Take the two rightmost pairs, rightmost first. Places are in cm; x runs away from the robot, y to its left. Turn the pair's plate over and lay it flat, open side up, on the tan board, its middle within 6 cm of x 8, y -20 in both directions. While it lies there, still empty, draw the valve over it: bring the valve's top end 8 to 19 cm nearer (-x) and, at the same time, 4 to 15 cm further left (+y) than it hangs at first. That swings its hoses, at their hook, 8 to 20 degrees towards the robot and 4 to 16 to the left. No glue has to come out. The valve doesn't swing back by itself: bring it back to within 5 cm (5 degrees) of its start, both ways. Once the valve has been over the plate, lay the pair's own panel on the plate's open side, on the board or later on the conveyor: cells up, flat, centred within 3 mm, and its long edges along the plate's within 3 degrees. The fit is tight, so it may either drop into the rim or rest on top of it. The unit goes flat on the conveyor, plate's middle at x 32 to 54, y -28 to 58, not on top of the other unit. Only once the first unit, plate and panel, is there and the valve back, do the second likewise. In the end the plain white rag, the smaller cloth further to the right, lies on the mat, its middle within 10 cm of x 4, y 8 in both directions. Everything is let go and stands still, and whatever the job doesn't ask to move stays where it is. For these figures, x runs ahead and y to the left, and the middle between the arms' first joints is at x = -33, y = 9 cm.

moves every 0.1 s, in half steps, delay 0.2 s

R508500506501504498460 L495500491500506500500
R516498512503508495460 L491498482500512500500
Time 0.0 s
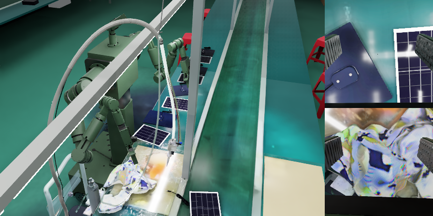C535 R464798547526596488527481406087e399766523 L555798747526596489466499406087e506782771

R535496528505514488460 L479496460500524500500
R551494540507520481479e525504509 L467494443500536500500
R562494551511526478500e536512519 L459492428502546499500
R569492555512530476500 L455492419502550499500
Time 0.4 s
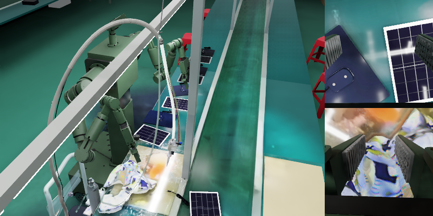C535 R469797551532594488517482403034e403767526 L552798741525596486454499411086e506782769

R573492561512530476500 L454492417500552500500
R571492559512530476500 L454490417500552500500
R571492561511530474500 L454490417502552499500
R571494561512530476500 L454492417502552499500e522482481
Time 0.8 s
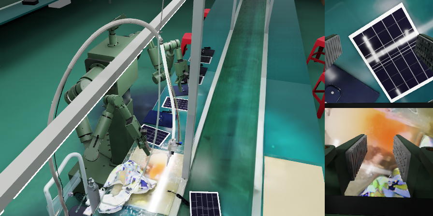C535 R484796563546588487492490401033e412771533 L542796724518596479424500435086e507780763

R571494559512530476500e543530571 L454492417501552502500e526478482
R571492559512532476500e539528574 L455490421502552501500
R559494554511526480500 L455490419502552499500
R550494544508520483500 L454490417500552500500
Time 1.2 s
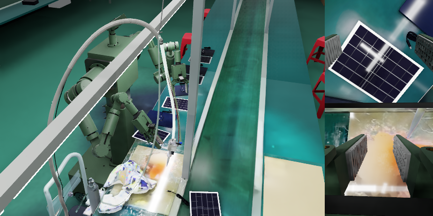C535 R500794575558579482467503406033e422777545 L532794706508596474405500470086e511776757

R532496526505514488500 L455490419500552500500
R517498516502506493500 L455490419500552500500e521466465
R506500507 L462492430502544499500e520468467
L469494442502538499500
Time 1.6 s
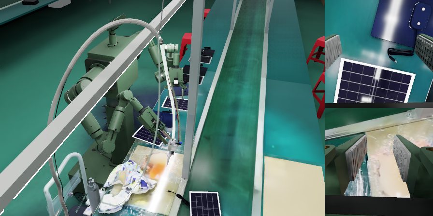C535 R509793583564573478455512411033e427779554 L522792688497596473400500510086e514771749

L479496462500524500500
L488496480500512500500
L493498491500506500500
hold
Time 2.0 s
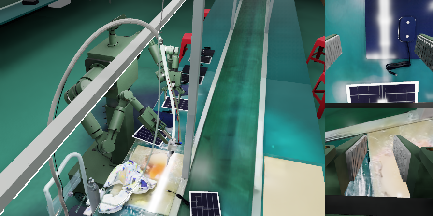C535 R510793583564573477455512412033e427779555 L516791677491597475405500532086e517766743

hold
hold
L492510500504500499473
L484520500508500498473
L463540502513498494480
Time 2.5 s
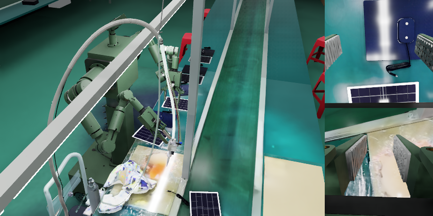C535 R509793583564573477455512412033e427779555 L516791677491597476406500534084e516766742

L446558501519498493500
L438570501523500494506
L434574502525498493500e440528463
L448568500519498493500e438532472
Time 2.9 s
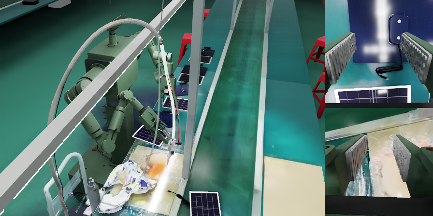C535 R509793583564573477455512412033e427779555 L507801677496599487405500532058e512768739

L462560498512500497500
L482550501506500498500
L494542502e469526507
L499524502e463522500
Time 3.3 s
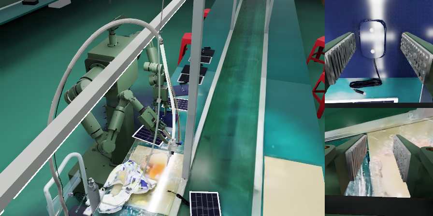C535 R509793583564573477455512412033e427779555 L498815677500600499405500532058e502774735

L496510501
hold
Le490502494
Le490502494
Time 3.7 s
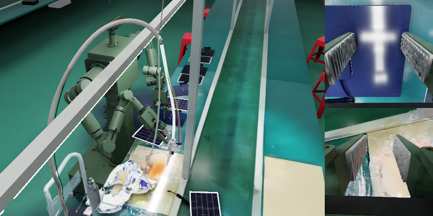C535 R509793583564573477455512412033e427779555 L497819677500600500405500531058e498777736

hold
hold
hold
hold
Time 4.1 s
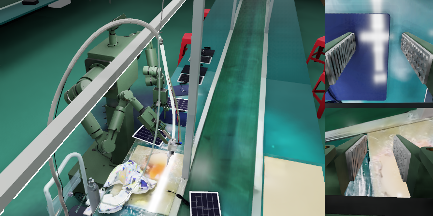C535 R509793583564573477455512412033e427779555 L497819677500600500405500532058e497777736

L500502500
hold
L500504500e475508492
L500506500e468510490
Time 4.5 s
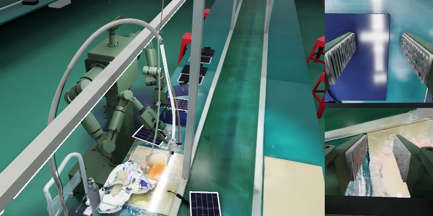C535 R509793583564573477455512412033e427779555 L497820677500600500405500531058e497777736

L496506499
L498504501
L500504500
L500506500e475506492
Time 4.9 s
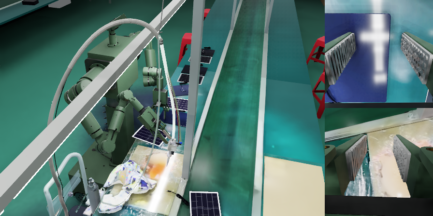C535 R509793583564573477455512412034e427779555 L497821677500600500405500532058e492779735

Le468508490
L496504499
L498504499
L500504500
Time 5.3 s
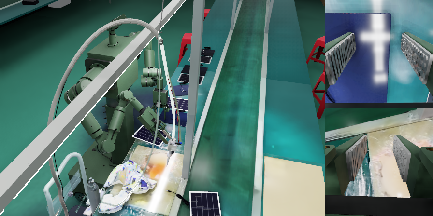C535 R509793583564573477455512412034e427779555 L497821677500600500405500532058e489780735

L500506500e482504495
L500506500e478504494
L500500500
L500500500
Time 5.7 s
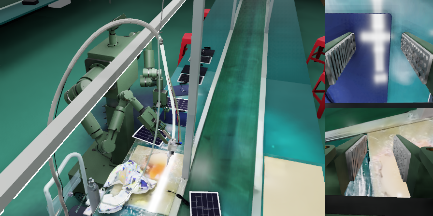C535 R509793583564573477455512412034e427779555 L497822677501600500405501532058e487781734

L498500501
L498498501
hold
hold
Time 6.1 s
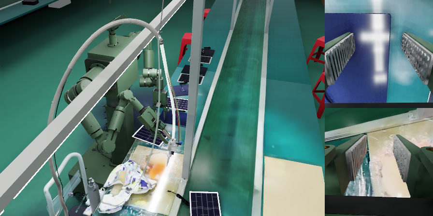C535 R509793583564573477455512412034e427779555 L497822677500600500405500532060e486781734

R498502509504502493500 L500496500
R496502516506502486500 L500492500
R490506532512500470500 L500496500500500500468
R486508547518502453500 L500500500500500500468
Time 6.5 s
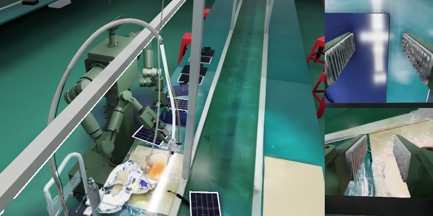C535 R509793584567571478455516412034e423780554 L497821677500600500405500532060e486781734

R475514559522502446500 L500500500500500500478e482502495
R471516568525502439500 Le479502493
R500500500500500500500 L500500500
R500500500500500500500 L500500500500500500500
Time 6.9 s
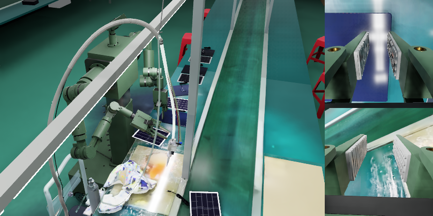C535 R508792596590542486465546418034e400784548 L498820677501600499405501531025e486780733

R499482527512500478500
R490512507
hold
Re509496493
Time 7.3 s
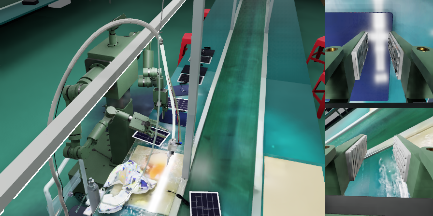C535 R507793598592537486468551420034e393784548 L498820677501600499405501532027e484781732

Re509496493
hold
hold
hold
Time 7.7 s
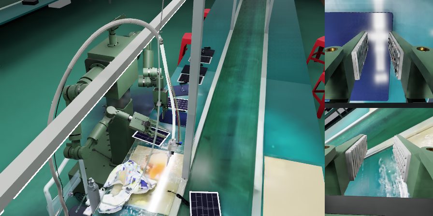C535 R507792597592537486468551420034e394784547 L498820677501600499405501532027e484781732

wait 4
L500490500500500500533
L502480499500500500533
L519480501500500500524
L537486504500500500507
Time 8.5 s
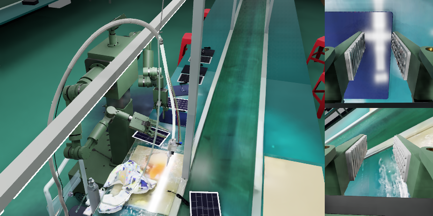C535 R507792597592537486468551420034e394784547 L499819677501600500405502531044e484780732

L558492509
L575498510
L577500510501498502500
L575500510
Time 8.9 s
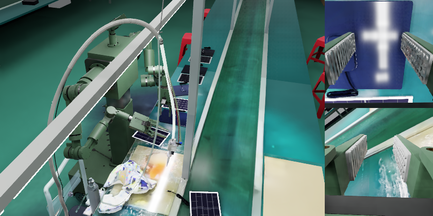C535 R507792597592537486468551420034e394784547 L508816678501600499405501532059e489778731

L554510508
L533520505
L513518503
L502512501
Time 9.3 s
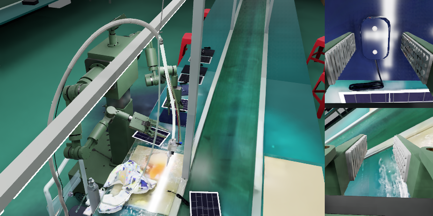C535 R507792597592537486468551420034e394784547 L521818680500600500405501531059e497776734

L500506500
hold
hold
hold
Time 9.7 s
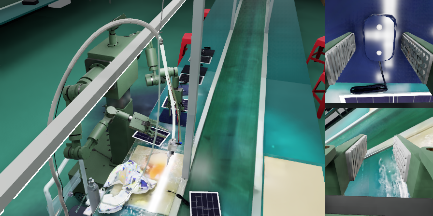C535 R507792597592537486468551420034e394784547 L522820680500600500405501531059e497776735

R496502509502500491500 L500502500
R494504516506500484500 L500506500
R486510531513500472500 L500504500500500500469
R479512545520502459500 L501502502500500500469
R477514544533502462500 L500500500500500500477
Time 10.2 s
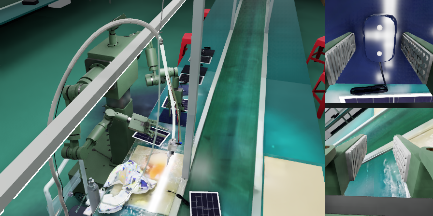C535 R506792600595528488473557423034e391783547 L523820680500600500405501531055e497776735

R480506539545502467500 L500500500500500500487
R484498523557502480500 L500496500500500500487
R487492512566500490500 L500490500500500500487
R489490505569500493500 L500468500
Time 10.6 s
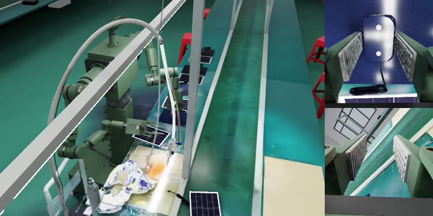C535 R502794609599506490490583445034e387784549 L523820680500600500405501531042e497776735

R490490503571500495500 L499448498
R490488503572500497500 L501438483490498503490
R490488503570500497500 L505436472482498503490
R490488503569500495500 L505448453470496504490
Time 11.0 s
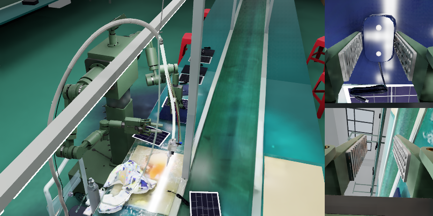C535 R500792610600505492494600496034e385784548 L522812680500600499405500530042e498774732

R490488503571500495500 L507462436458494507490e505510517
R490488503571500495500 L507472429453492509490e498522532
R490488503571500495500 L509476429450492508490
R488488503571498495500 L507478428450492508490
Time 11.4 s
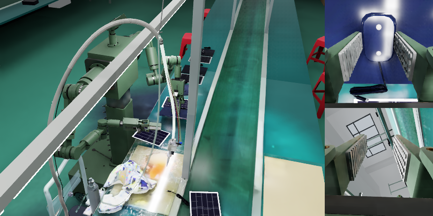C535 R498789611600505495498587550034e382782546 L524802668496596473404504526042e498774732

R488488503569498495500 L507478428450492508490
R490490503569500495500 L507478428451492510490
R490488503572500497500 L507478428451492510490
R490490503562498497500 L507478428451492510490
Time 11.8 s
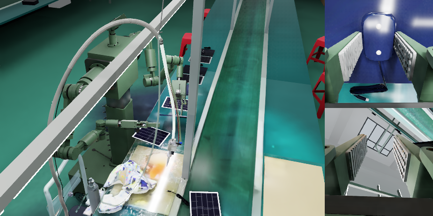C535 R495786612600503498500547588034e381780543 L526796651494578438402507519042e491781738

R492492502551500496500e506496492 L507478429451492510490
R496494501534500497500 L507478429451492510490e442524524
R499496502518500499500 L507480428451492510490e448518523
R498498501508500500500 L507482429451492510490
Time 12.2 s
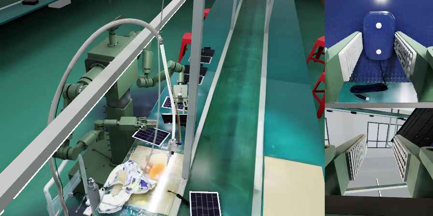C535 R494784612600500499501505600034e381780542 L528790635494548413401507510042e478787742

L507478429451492510490
L507482442459492509490
L504486455467494509490e499502504
L503492472481498505490e511504509
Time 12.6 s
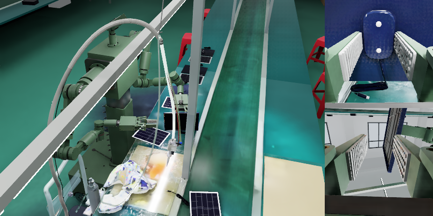C535 R493783612600500499501499600034e381780542 L530786621497517401400504503042e469789744

L501500487492500502490
L500498494
hold
hold
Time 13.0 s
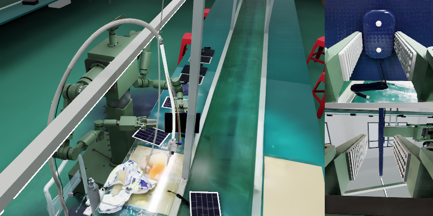C535 R493783612600500499501499600034e381780542 L530784614499501400400500501042e469789744

hold
R510498499500500500496
R518496499
R531494500
R541492499
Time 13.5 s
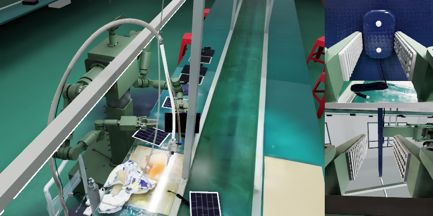C535 R495783612600500499501499600032e382780542 L530784614499500400400500501042e469789744

R548492499
R549496499
R537498500
R527498499
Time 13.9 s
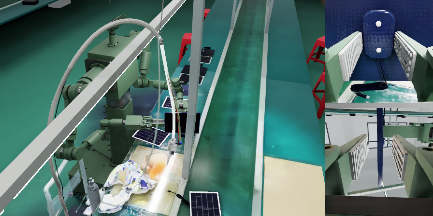C535 R504782612600500500501499600030e387781543 L530784614499500400400500501042e469789744

R515498500498500499469
R504498499498500499469
R500500500500500500481
R500500500502500499493
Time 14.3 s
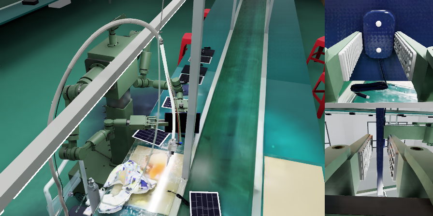C535 R508782612600500499501500600013e390782544 L530784614499500400400500501042e469789744

R500500500502500499493
R500500500500500500493
hold
hold
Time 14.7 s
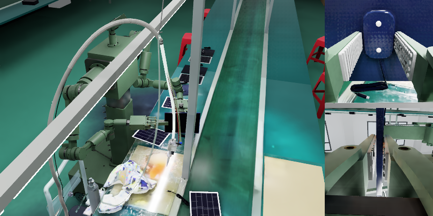C535 R508782612600499500500500600007e390782544 L530784614499500400400500501042e469789744

L500500500500500500519
L500500500500500500519
L500500500500500500517
L500500500500500500505
hold
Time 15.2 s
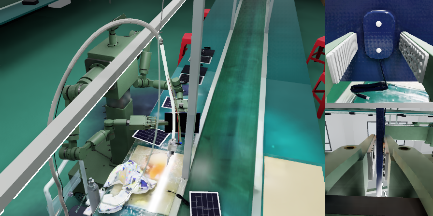C535 R508782612600499500500500600007e390782544 L530784614499500400400500501056e469789744

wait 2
L501500512
L501500525
R498502499496500501493 L499502554500500500526
R495504497492500502493 L499502579500500500526
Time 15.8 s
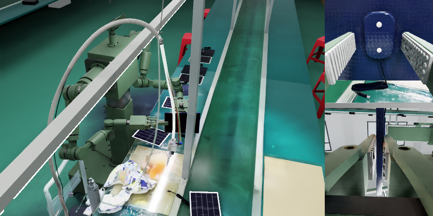C535 R508782612600499500500500600007e390782544 L530783615499500400400500501059e469789746

R486510496476500505493 L494500599506504498520
R479514493460500505493 L488498611512510497506
R472520489444500507493 L479494612521520494500
R465524487432500511493 L472490609529526492500
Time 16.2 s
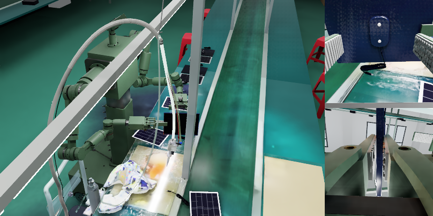C535 R507783612600501499500510599007e389781543 L530783630498501400400500502084e467792755

R463524485430500511493 L468484609532530489500
R463524485430500511493 L466484607534532488500
R461526486430500511493 L469484604534532488500
R461526486430500511493 L470484602533532491500
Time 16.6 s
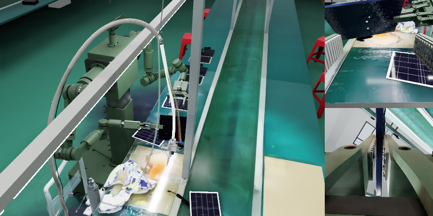C535 R499788608600508497498562579007e385780541 L522781657477525406403502525084e483791772

R461526488430500509493 L478486579525524493500
R463524487430500509493 L485488556519516493500
R455530481441504510493 L492494529509508495500
R449534475453508511493 L499498511504502499500
